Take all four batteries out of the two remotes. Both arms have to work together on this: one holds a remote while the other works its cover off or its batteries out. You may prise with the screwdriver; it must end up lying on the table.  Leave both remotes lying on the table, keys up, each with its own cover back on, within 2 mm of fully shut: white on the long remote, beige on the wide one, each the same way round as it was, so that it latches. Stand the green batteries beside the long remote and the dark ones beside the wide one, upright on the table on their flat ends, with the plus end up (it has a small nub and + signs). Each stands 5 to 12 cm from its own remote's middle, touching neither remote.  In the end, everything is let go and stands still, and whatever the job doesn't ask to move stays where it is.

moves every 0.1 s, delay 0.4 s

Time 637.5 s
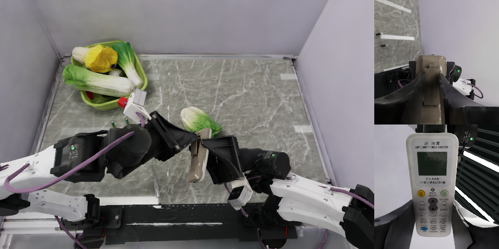C560 R507640315417453470551415492049 L504638324565530569549413492021

L503506498
L503506498
L503506498
L503505498
L503505498
L502505498
L501504498
L501503498
L501503498
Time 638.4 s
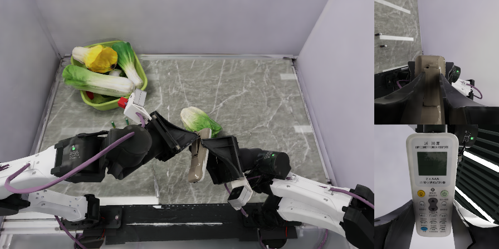C560 R507640315417453470551415492049 L504638324565530570548413493021

L501502498
L500502498
L500502498
L500502499
L500502499
L500502499
L500502499
L500502499
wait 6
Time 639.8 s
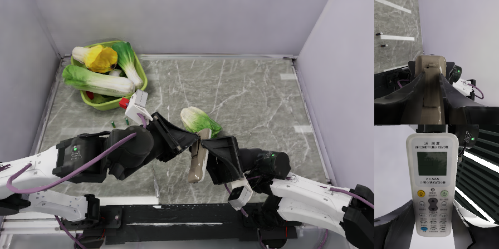C560 R507640315417453470551414492049 L505638324565531569549413493021

hold
hold
L499501501
hold
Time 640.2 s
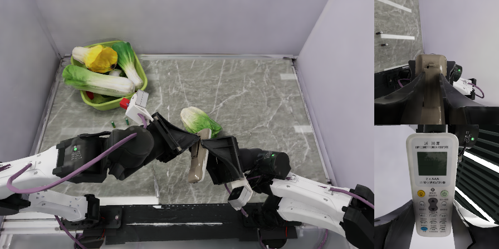C560 R507640315417453470551414492049 L505639324565532569549413493021

hold
L498500501
L497497503502498498490
L497497503502497498490
L497497502502497498490
R501498499 L498496502502497499490
R501497499 L498496502502497499490
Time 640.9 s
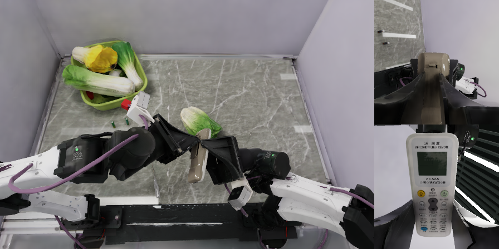C560 R507640315417454470551414492049 L505640323566533568550414493021

R501498499 L498496502502497499490
R501498500 L499496501502497499490
R501498500 L499497501502497499490
R501498500 L499497501502497498490
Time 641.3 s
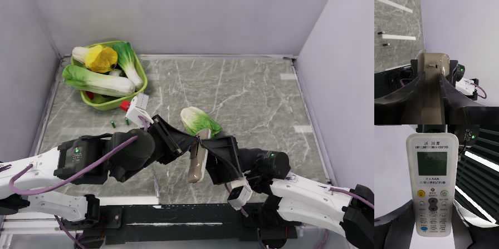C560 R507640315416454470550414492049 L505640323565532569550414493021

R502498500 L500497501
R501498500 L500497501
R501498500 L500498501
R501498499 L500498501
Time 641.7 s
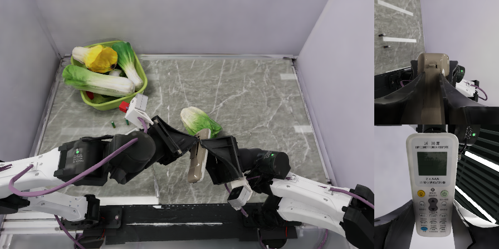C560 R507640315416454470550414492049 L504640323563530571550414492021

R501498499
R501498499
hold
hold
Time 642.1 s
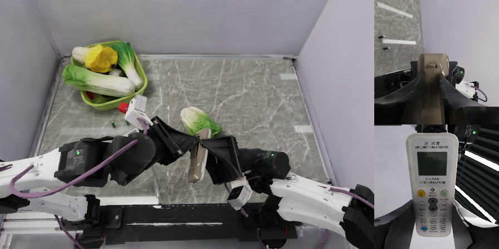C560 R507640315416454471550414492049 L504640324563529572550414492021

hold
hold
hold
L500500501
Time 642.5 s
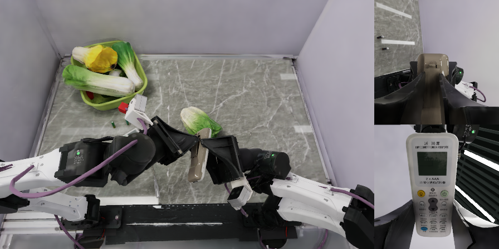C560 R507640315417453471551414492049 L505639324563529572549413492021

hold
hold
hold
L501500501
hold
hold
L501501501
hold
hold
L501502500
L501502500
L501502500
L501502500
L501502500
L501502500
L501502500
L501502500
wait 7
L500500501
L500500501500499501490
hold
L500499502501498500490
L498497501
L498497502
L499498502
L499498503502497500490
L499498502502497500490
L499497503502497499490
L498497503502497499490
L499497503
L500498501
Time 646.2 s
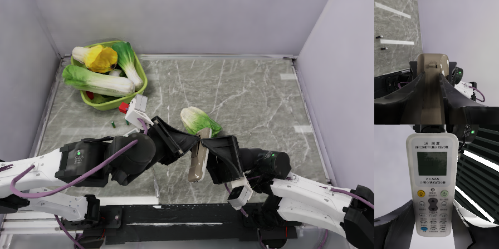C560 R507640315417453471551414492049 L505639324563528572549413492021

hold
L500499501
L501499501
hold
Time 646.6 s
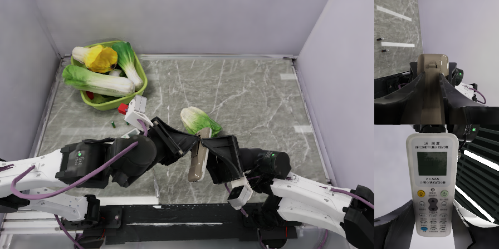C560 R507640315416453471551414492049 L505639324562528574549413491021

hold
hold
hold
hold
hold
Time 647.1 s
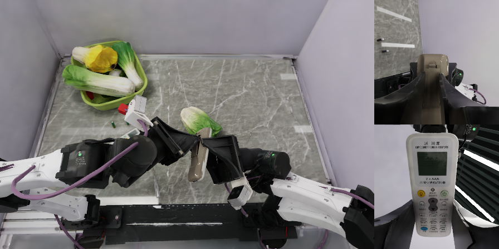C560 R507640316416453471551414492049 L505639324561527574549413491021

hold
L500500500499500500514
L500500500499500500511
L500500500499500500510
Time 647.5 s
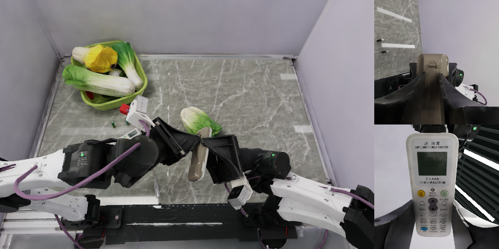C560 R507640316416453472551414492049 L505639324561527574549414491021

L498498499
L497499498
L497499498
L497499498
L497499497
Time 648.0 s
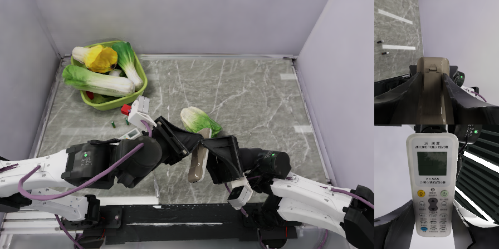C560 R507640315417454470551414491049 L506640325560527576550414491032

L496498498
R500501502 L495497498
R501500502 L493496500
R501501503 L492495501
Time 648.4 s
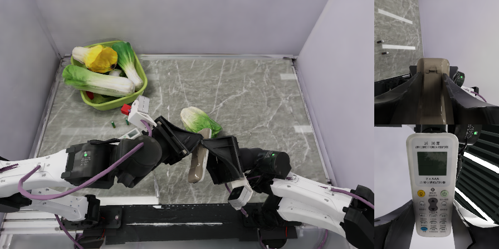C560 R507640315417454470551414491049 L506640325560527575550414492032

R501500502 L490492501
R501501502 L489491501
R500501502 L488489502
R500501502 L487488502
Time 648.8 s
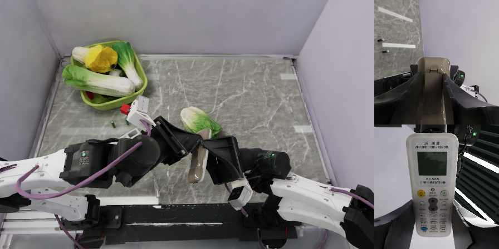C560 R507640315417454470551414491049 L505640325561528574550414492032

R500501502 L488488503
R500501502 L488488503
R500501502 L491489502
R500502501 L494488500
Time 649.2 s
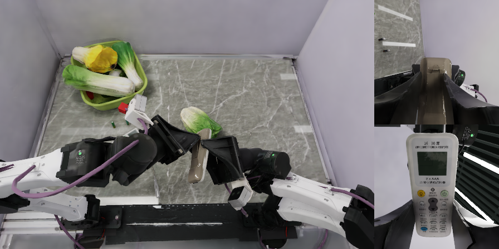C560 R507640315417454469551414491049 L504640325561529574550414492032

R499503501 L495487500502500497500
R499503501 L496486500502500497500
R499503501 L496486500502500497500
R499502500 L497487500502500497500
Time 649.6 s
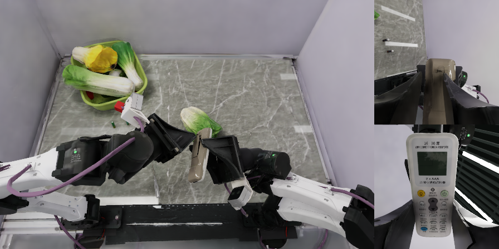C560 R508639315417453470552415491049 L502640325560530574551415493032

R499503501 L497488500502500497500
R499503501 L498491500
R499503500 L499494500
R499502500 L501496500
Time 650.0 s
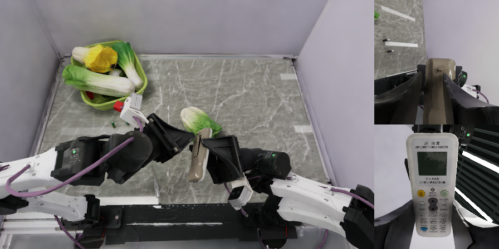C560 R508639315417453470552415491049 L502640325560530574551414493032

R499502500 L502497500
R500502500 L502498501
R500502500 L502498501
R500501500
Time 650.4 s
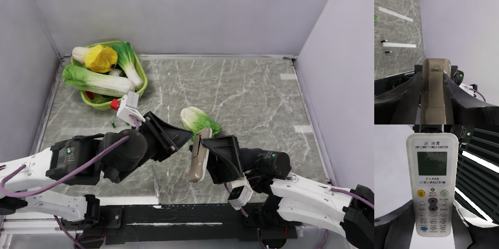C560 R508639315417453470552415491049 L500638325561528574550414492032

R500500500
hold
hold
L501502500
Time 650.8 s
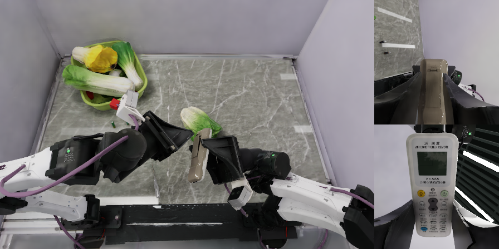C560 R507640315417453471551415491049 L501637325561527574549413491032

L501502500
L501502500
L501502500
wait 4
L498500500499501501500
L497499500499502501500
L496498500497505501500
L494498501495508502500
L494499501492513504500
L494500497490518505500
L497503493488523506487
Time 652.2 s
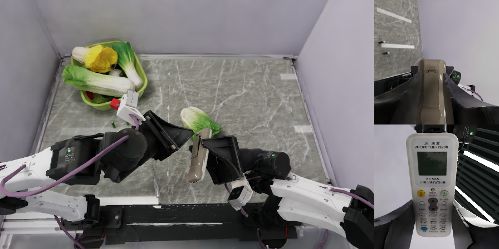C560 R507640315417453471551414492049 L501636326562527574548413492032

L501508488487526507487
L504512485486528508480
L505512483486530508488
L504510482486530507484
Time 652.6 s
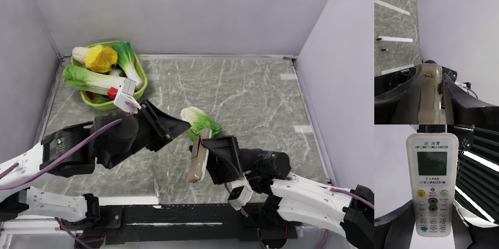C560 R507640315417453471551414492049 L498633329567531567547412494028

L502508481486530506493
L502507479485530505500
L502506478485529504500
L502505478486528504500
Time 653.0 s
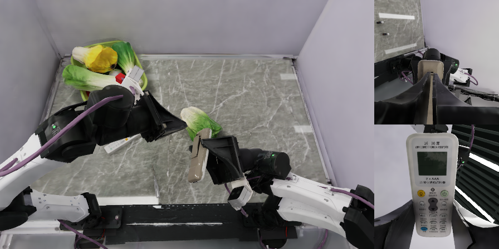C560 R507640315417453471551414492049 L499634331575541552551414495004

L502505478486527503500
L501505479487525503500
L501505480487523502500
L501505481489519502500
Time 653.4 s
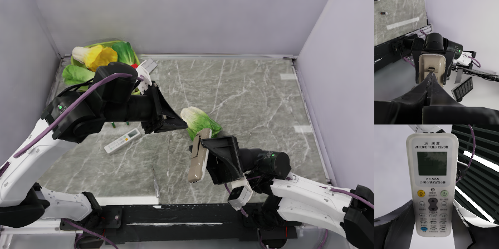C560 R507640315417453471551414492049 L501635330582549530553415494000

L502505482490517501500
L500503484492513501500
L500502486493510500500
L501501487494508500500
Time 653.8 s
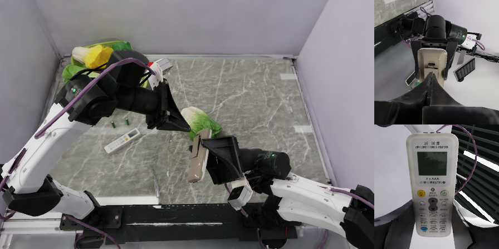C560 R507640315417453471551414492049 L503637329584554509554417492000

L500500488495506500500
L499500489495506500500
L498499490496505500500
L497498490496505499500
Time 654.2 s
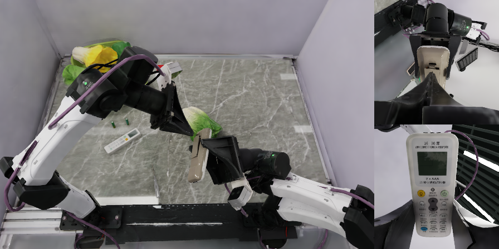C560 R507640315417453471551414492049 L505638327583555498555417491000

L497497489496504499500
L497497490496504499500
L497498491497504499500
L497498493498502500500
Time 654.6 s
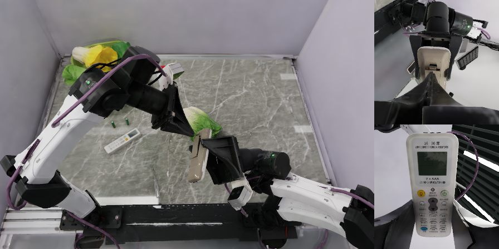C560 R507640315417453471551414492049 L505639327583556496555417491000

L498498496
L499499497
hold
hold
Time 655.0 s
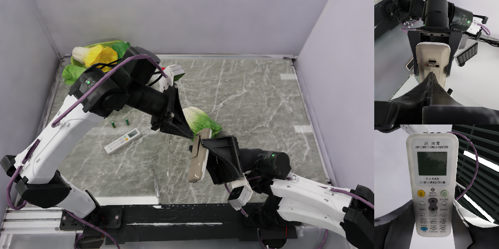C560 R507640315417453471551414492049 L505639325583555493555417492000

hold
L500500497
L499500493
L499501489
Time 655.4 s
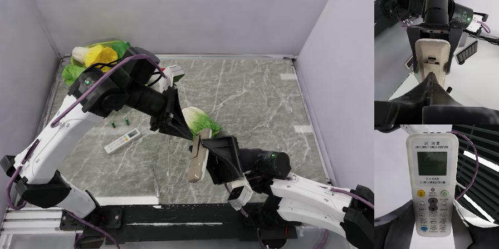C560 R507640315417453471551414492049 L504638324583555492555417492000

L498502487
L500504490
L504505495
L507505501500497500500
L508506504500497500500
L507505505500497500500
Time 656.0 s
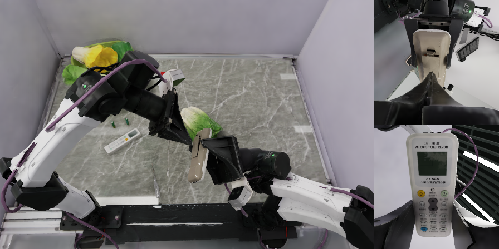C560 R507640315417453471551414491049 L504638320583555490554417491000

L507506505500497500500
L507506504500497500500
L508506504500497500500
L507505504501497500500
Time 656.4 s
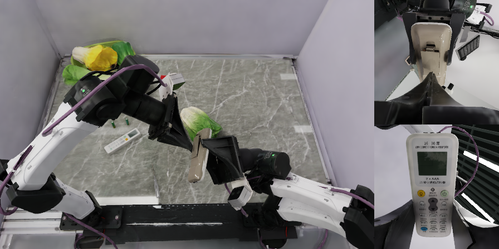C560 R507640315417453471551414491049 L504639318583555489554416491000

L507504504501497499500
L506504505501497500500
L506503505500497500500
L505501504501497500500
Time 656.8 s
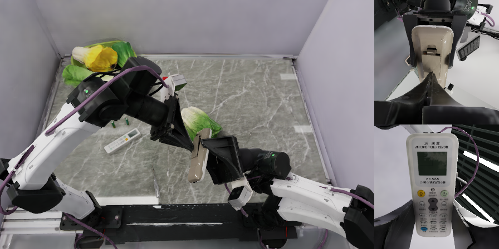C560 R507640315417453471551414491049 L505640318583555489554417491000

L506501504501497500500
L506501504501497500500
L506500505500497499500
L506500506500497499500
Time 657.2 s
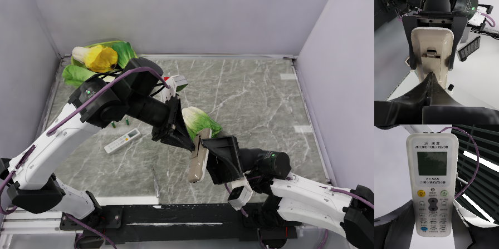C560 R507640315417453471551414491049 L506640318583555489554417491000

L506500506500497499500
L506500506501497499500
L506500506501497499500
L506501505
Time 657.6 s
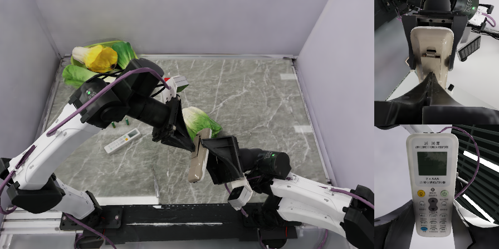C560 R507640315417453471551414491049 L506640318583555489555417491000

L504502504
L503503502
L502504502
L501503501
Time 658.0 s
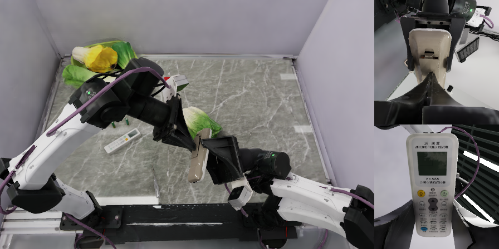C560 R507640315417453471551414491049 L507639319583554491554416491000

L500502500
hold
hold
hold
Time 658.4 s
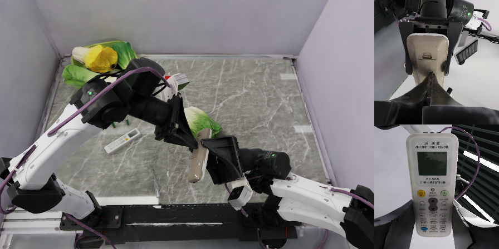C560 R507640315417453471551414491049 L507640319584554492554416491000

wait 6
L497500502
L496500504
L496500508
L497500509
L498500513
L498500514
L499501511
L500500507
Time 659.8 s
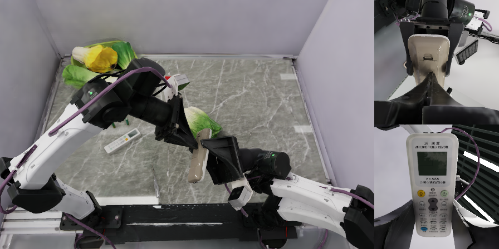C560 R507640315417453470551414491049 L507640320583555491554416492000

L501500504
L502500504
L503501504
L504502504
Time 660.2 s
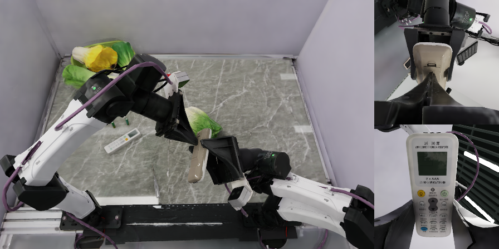C560 R507640315417454470551414491049 L507641322583555491555417493000

L505502504
L506503505
L507504505
L508505505
L510505504
L510506504
L511507504
R499501501 L512509504
R498502502 L509508505
R498502502 L506507506
R498503503 L504506506
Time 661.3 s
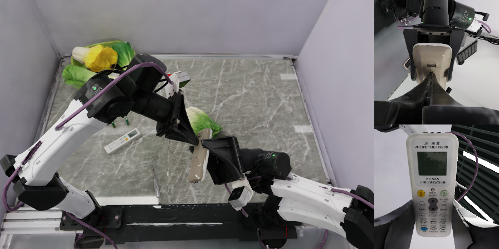C560 R508639315417453470551415491049 L508640322584554491554416492000

R498502502 L502505507
R498503502 L500504507
R498503502 L497503508
R498503502 L493500510
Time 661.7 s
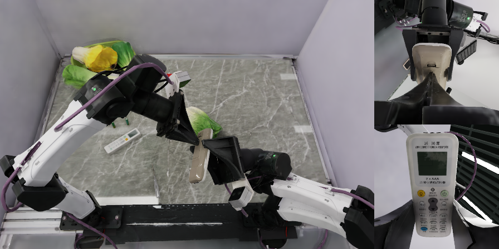C560 R508639314417453470552415491049 L508640322584553491553415492000

R498502502 L490497511
R498502501 L486494512
R499502501 L483489509
R499501501 L485488503
L489489498501503498500
L493493496500503498500
L494494497
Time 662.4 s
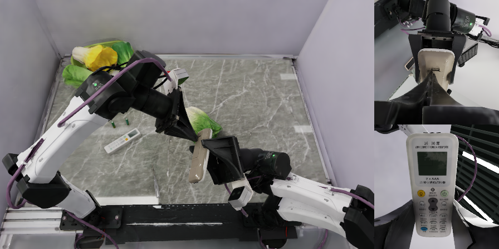C560 R508639315417453470552415491049 L507641325583556492555417494000

L495493498
L495493499
L496493499
L498494499
